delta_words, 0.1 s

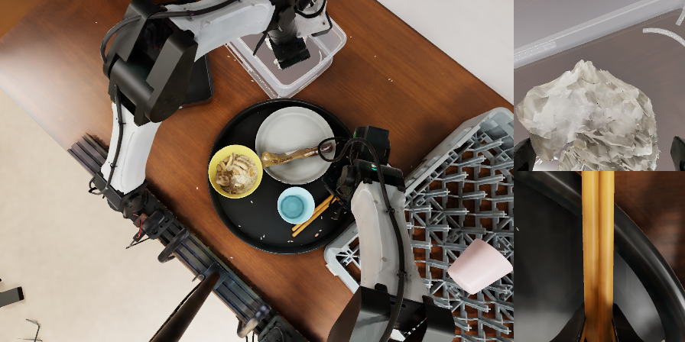R 191 749 74, 7 100 5, 65 -1 -76, 14. L 71 721 414, 22 95 23, 37 14 -92, 85. Camera 769, -1 99 15, 100 1 0

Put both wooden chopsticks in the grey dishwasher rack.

R right 8 up 40 away 6 tipaway 2 tipright 1 close 7 L right 2 up 41 away 2 tipaway 1 tipright 1 open 1
